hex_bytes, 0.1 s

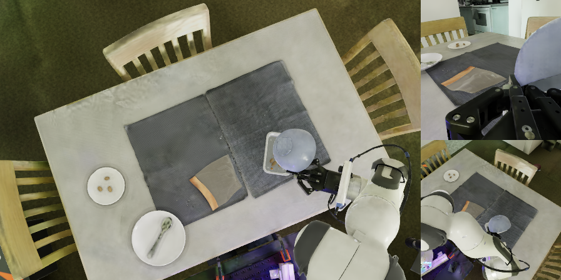R 267 1153 62, -95 16 28, 30 10 95, 5. Camera 1294, 0 99 14, 100 0 0

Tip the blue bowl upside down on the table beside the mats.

7FB9167F177D849843FFF
